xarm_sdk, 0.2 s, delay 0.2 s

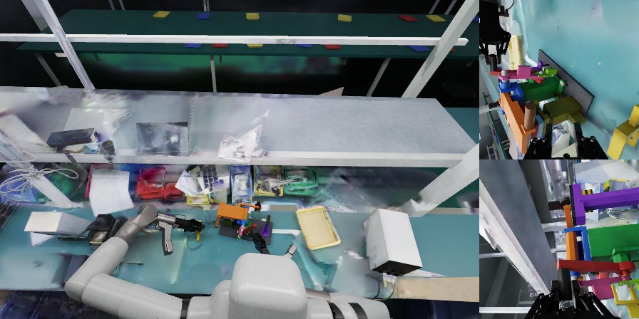R 340 -9 183, 87 48 12, 4 17 -98, 17. L 370 242 154, 3 -83 -56, -10 56 -82, 27. Camera -52 57 1192, 63 0 -77, 2 -100 1
right.set_servo_cartesian([340.4, -9.0, 183.0, -83.2, 7.4, -60.0])
right.set_gripper_position(203)
left.set_servo_cartesian([370.2, 241.5, 153.7, -124.4, -3.9, -175.2])
left.set_gripper_position(330)

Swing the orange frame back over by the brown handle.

right.set_servo_cartesian([340.5, -9.6, 182.8, -83.2, 7.5, -60.2])
right.set_gripper_position(0)
left.set_servo_cartesian([370.1, 227.2, 173.9, -98.6, -7.6, -167.9])
left.set_gripper_position(342)
